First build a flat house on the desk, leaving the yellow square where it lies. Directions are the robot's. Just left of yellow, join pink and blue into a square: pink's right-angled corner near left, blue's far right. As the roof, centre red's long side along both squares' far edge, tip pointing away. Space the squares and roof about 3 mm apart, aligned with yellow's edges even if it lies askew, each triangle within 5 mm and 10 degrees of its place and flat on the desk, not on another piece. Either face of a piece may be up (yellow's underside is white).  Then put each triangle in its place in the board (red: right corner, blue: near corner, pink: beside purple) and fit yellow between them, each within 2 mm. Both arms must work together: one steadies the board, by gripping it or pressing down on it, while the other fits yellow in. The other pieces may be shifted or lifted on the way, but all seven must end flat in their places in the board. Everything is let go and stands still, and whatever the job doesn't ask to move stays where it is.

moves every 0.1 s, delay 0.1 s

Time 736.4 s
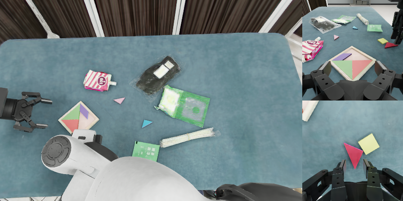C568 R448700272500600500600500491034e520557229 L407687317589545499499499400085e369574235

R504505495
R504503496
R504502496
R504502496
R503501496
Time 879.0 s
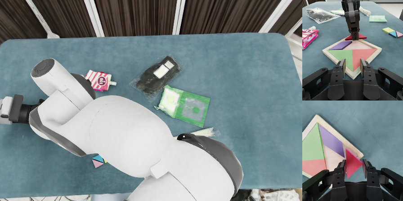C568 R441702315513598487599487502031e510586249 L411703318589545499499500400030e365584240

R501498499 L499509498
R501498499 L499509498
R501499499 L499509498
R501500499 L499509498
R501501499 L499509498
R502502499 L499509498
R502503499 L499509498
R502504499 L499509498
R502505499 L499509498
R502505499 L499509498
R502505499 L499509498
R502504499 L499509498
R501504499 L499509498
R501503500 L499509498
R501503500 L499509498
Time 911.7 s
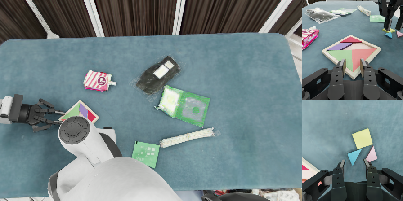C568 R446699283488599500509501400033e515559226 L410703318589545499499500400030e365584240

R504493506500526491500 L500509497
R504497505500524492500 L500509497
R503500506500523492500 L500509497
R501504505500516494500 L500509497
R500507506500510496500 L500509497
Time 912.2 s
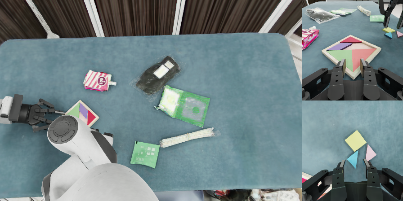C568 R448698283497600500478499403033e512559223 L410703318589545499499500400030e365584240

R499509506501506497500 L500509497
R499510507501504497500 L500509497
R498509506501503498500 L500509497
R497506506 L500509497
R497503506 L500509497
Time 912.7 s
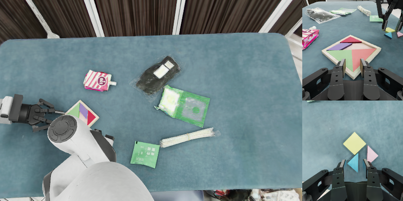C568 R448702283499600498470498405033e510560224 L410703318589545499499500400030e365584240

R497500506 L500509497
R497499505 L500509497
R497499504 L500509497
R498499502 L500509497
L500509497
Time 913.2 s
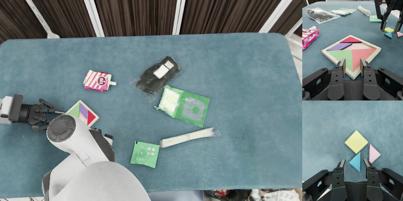C568 R448702285499600500469499405033e509561224 L410703318589545499499500400030e365584240

L500509497
L500509497
L500509497
L500509497
L500509497
L500509497
R500501499 L500509497
R499502499 L500509497
R499505499 L500509497
R499507499 L500509497
R499508499 L500509497
R498509500 L500509497
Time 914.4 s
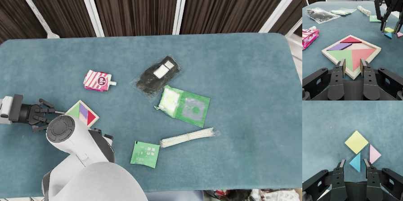C568 R448703285500600499469500405033e508562224 L410703318589545499499500400030e365584240

R498507500 L500509497
R497504501 L500509497
R497502501 L500509497
R496501501 L500509497
R497501501 L500509497
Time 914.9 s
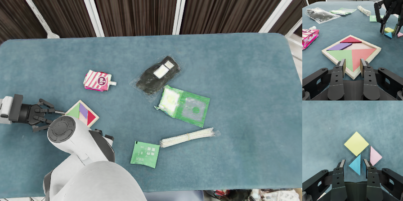C568 R448705284501600499469499405033e507563224 L410703318589545499499500400030e365584240

R497501501 L500509497
R497501500 L500509497
R497501500 L500509497
R497501500 L500509497
R498501500 L500509497
L500509497
L500509497
L500509497
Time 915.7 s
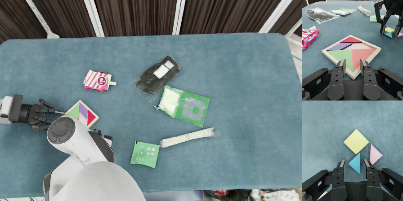C568 R447705285500600500469500405033e507563224 L410703318589545499499500400030e365584240

L500509497
L500509497
R501500500500500500466 L500509497
R501500500500500500466 L500509497
R501500500500500500470 L500509497
R501500500500500500478 L500509497
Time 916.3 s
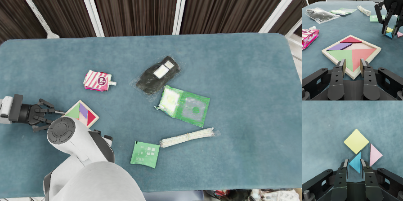C568 R447705285500600500469500405022e507563224 L410703318589545499499500400030e365584240

R501500500500500500478 L500509497
R501500500500500500478 L500509497
L500509497
L500509497
L500509497
L500509497
L500509497
L500509497
L500509497
L500509497
L500509497
R501493499 L500509497
R501485499 L500509497
R499481501500496500490 L500509497
R498477503500493499490 L500509497
R495476506499487499490 L500509497
R493477509498482498490 L500509497
R490480513497477497490 L500509497
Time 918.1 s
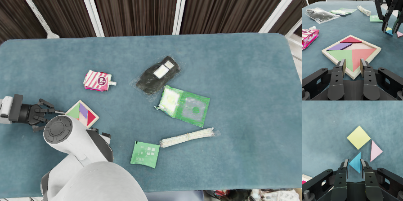C568 R446701286499600502475501403022e508562224 L410703318589545499499500400030e365584240

R488483517497474497490 L500509497
R486487519497472497490 L500509497
R484491520496471497490 L500509497
R483495521496471496490 L500509497
R482499521497470496490 L500509497
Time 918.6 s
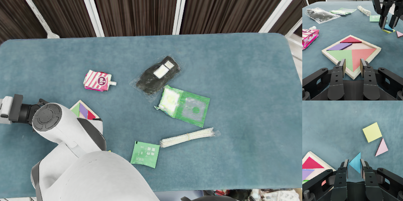C568 R442695291500600501505501400022e509562226 L410703318589545499499500400030e365584240

R481501522497470496490 L500509497
R481502522497470496490 L500509497
R481503522497470496490 L500509497
R481504523497470496490 L500509497
R481505523497470496490 L500509497
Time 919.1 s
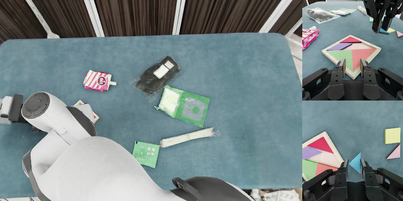C568 R436696298503600500539499408022e508568231 L410703318589545499499500400030e365584240

R482506522498471496490 L500509497
R486505517498478497490 L500509497
R487506515498481497490 L500509497
R489505513498483496490 L500509497
R490504512498484496490 L500509497
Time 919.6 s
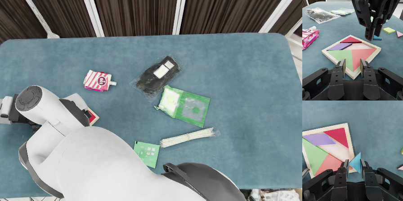C568 R431698304504600501563499423022e505574236 L410703318589545499499500400030e365584240

R491503510498487497490 L500509497
R493503509498490497490 L500509497
R495504507498491497490 L500509497
R496505507498492497490 L500509497
R496506506498493497490 L500509497
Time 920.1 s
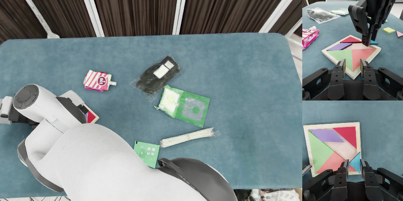C568 R429700307505600502572498431022e504578238 L410703318589545499499500400030e365584240

R497504505498494498490 L500509497
R497501504498495498490 L500509497
R498498503498496498490 L500509497
R498497503498497498490 L500509497
R498497503498497498490 L500509497
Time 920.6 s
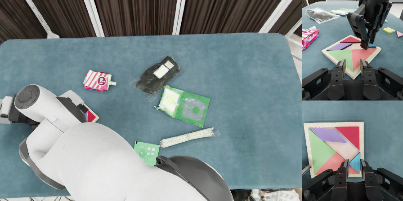C568 R429702307505600502574497433022e503580239 L410703318589545499499500400030e365584240

R499497502498497498490 L500509497
R499497502498498498490 L500509497
R499498501 L500509497
L500509497
L500509497
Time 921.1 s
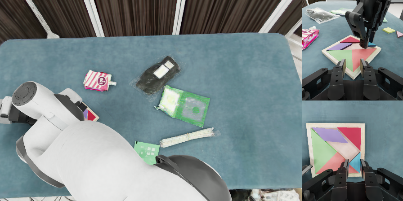C568 R428701308507600501576495435022e503581239 L410703318589545499499500400030e365584240

L500509497
L500509497
L500509497
L500509497
L500509497
R501500500 L500509497
R501501501500502500490 L500509497
R502502501 L500509497
R502503501 L500509497
R501504501 L500509497
R501505500 L500509497
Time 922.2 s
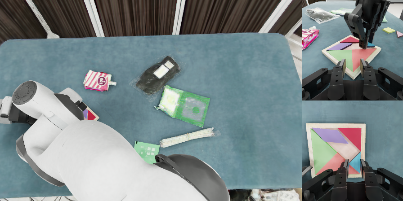C568 R429702308507600500576494435022e503581240 L410703318589545499499500400030e365584240

R500504500 L500509497
R500503501 L500509497
R499502501 L500509497
R499502501 L500509497
L500509497
L500509497
L500509497
L500509497
L500509497
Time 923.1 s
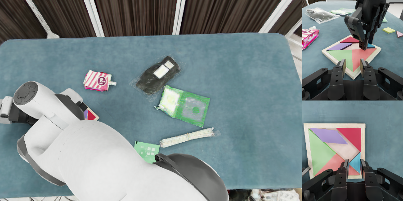C568 R429703308508600500575494434022e502582240 L410703318589545499499500400030e365584240

L500509497
L500509497
L500509497
L500509497
R499500499 L500509497
R498500497 L500509497
R497500496 L500509497
R496500494 L500509497
R497500494 L500509497
R497500495 L500509497
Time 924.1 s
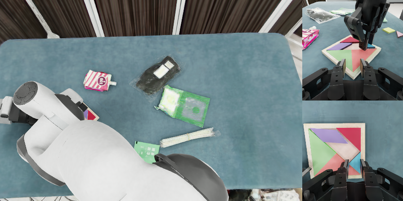C568 R429703308508600500574494433022e502582240 L410703318589545499499500400030e365584240

R498500495500499502490 L500509497
R499501495500499504490 L500509497
R499501495500499506490 L500509497
R502501495500499507490 L500509497
R502501495500498507490 L500509497
R502501495500497505490 L500509497
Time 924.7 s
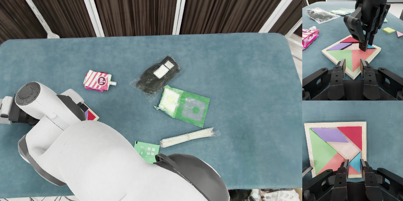C568 R428703308504600500573497432022e503582240 L410703318589545499499500400030e365584240

R502500495499497504490 L500509497
R502500495499497503490 L500509497
R502500495499497503490 L500509497
R502500495499497503490 L500509497
R502500495499498502490 L500509497
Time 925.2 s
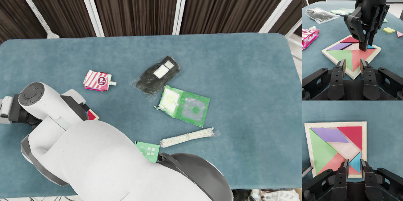C568 R428703308502600500574499433022e504581240 L410703318589545499499500400030e365584240

R502500494 L500509497
R502500494 L500509497
R502500494 L500509497
R502500495 L500509497
R502500495 L500509497
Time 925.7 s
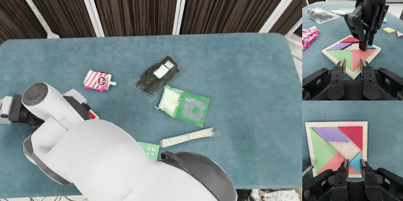C568 R428703308500600501575501434022e505580241 L410703318589545499499500400030e365584240

R502500495 L500509497
R502500495 L500509497
R502500496 L500509497
R501500497 L500509497
R501500498 L500509497
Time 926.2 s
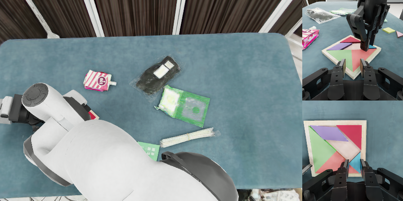C568 R428703307499600500575501434022e505580240 L410703318589545499499500400030e365584240

L500509497
L500509497
R501500500 L500509497
R501500501 L500509497
L500509497
L500509497
L500509497
L500509497
L500509497
L500509497
L500509497
L500509497
L499509497
L499509497
L499509498
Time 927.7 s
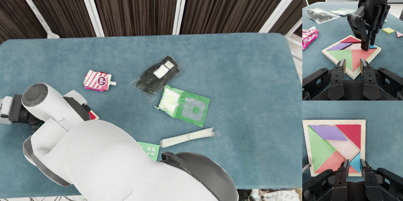C568 R428703307500600499575500434022e505579240 L411703318589545499499500400030e365584240

R500500502 L499509498
R499500502 L498509498
R499500502501500500514 L498509498
R499500502501500500514 L498509498
R499500502501500500514 L498509498
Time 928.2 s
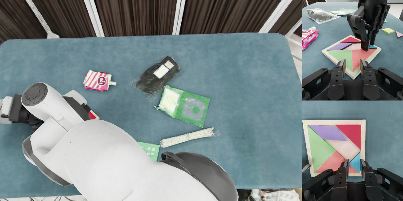C568 R429703307501600499575499434025e505580240 L411703318589545499499500400030e365584240

R498500503501500501507 L498509498
R496499505 L498509498
R496499505 L498509498
R496499505 L498509498
R496499505 L498509498
R496499504 L498509498
R498500503 L498509498
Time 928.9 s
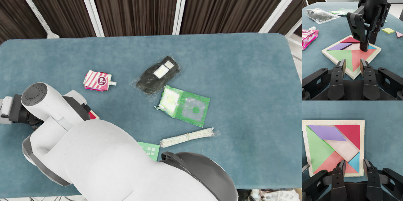C568 R429703307501600499575498434035e505580240 L411703318589545499499500400030e365584240

R499501502 L498509498
L498509498
L498509498
R500495500 L498509498
R500489500 L498509498
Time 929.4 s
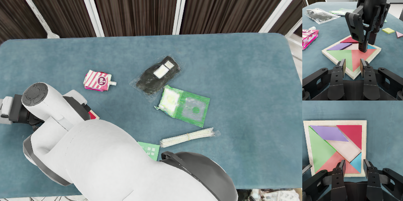C568 R428703307500600499575500434035e505580240 L411703318589545499499500400030e365584240

R501486498500496500500 L498509498
R504484495500493500500 L498509498
R507483490500487499500 L498509498
R510482485500482499500 L498509498
R514483480499477499500 L498509498
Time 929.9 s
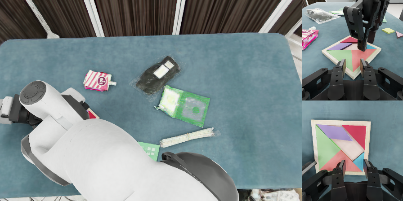C568 R427701308499600501579501438035e505579240 L411703318589545499499500400030e365584240

R519483476499473498500 L498509498
R521484475500471498500 L498509498
R522485474500471498500 L498509498
R522486474500470499500 L498509498
R522487474500470499500 L498509498
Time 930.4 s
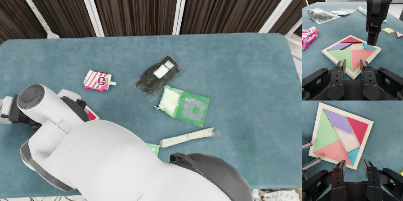C568 R429698303500600500594500465035e508574239 L411703318589545499499500400030e365584240

R522488474500470499500 L498509498
R522488474501470499500 L498509498
R522489474501470499500 L498509498
R522490474501470499500 L498509498
R522491474500469499500 L498509498
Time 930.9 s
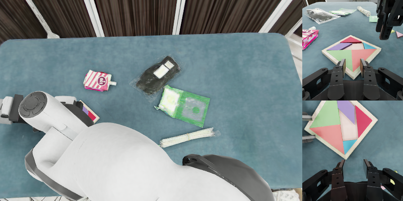C568 R433696297500600500600500498035e513569238 L411703318589545499499500400030e365584240

R522491474500469499500 L498509498
R522492475501469500500 L498509498
R522493475501470500500 L498509498
R523494475501470499500 L498509498
R523495475501470499500 L498509498
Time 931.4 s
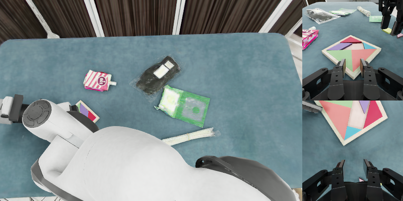C568 R436695291499600499594501533035e517566237 L411703318589545499499500400030e365584240

R522496475501469499500 L498509498
R522496475501469499500 L498509498
R522497475501469499500 L498509498
R523498475502470499500 L498509498
R523499475502470499500 L498509498
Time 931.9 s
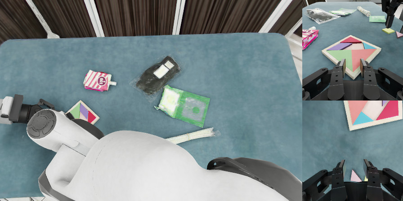C568 R439696285499600499577502563035e520563236 L411703318589545499499500400030e365584240

R523500475501470499500 L498509498
R523501475501469499500 L498509498
R523502476501469499500 L498509498
R520500481502477499500 L498509498
R519501482501480499500 L498509498
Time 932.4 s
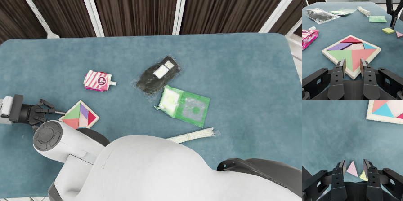C568 R443698278499600499552502586035e523561236 L411703318589545499499500400030e365584240

R518502484501482499500 L498509498
R517502484501482499500 L498509498
R516504486502486499500 L498509498
R515505488501489499500 L498509498
R514506489501491499500 L498509498
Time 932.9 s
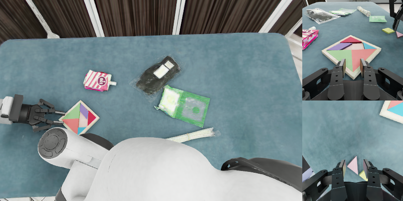C568 R445700275499600499536501593035e524561236 L411703318589545499499500400030e365584240

R513507491501492499500 L498509498
R512506492501493499500 L498509498
R511505493501495499500 L498509498
R510504494500496499500 L498509498
R510504494500496499500 L498509498
